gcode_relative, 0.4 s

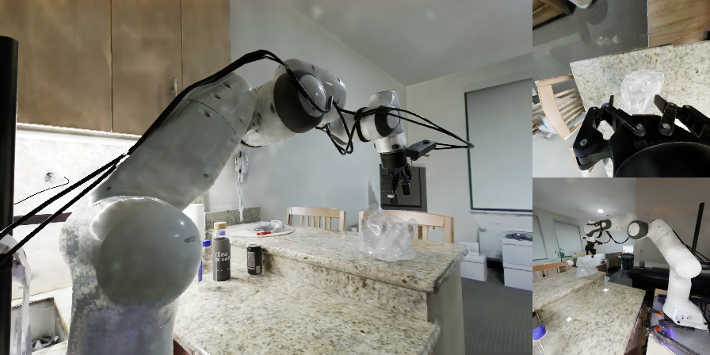R 810 -73 316, 29 -2 -96, -94 15 -29, 88. Camera -103 -344 381, 72 69 3, 69 -72 -3

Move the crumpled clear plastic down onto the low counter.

G91 G1 X7.0 Y14.7 Z-39.3
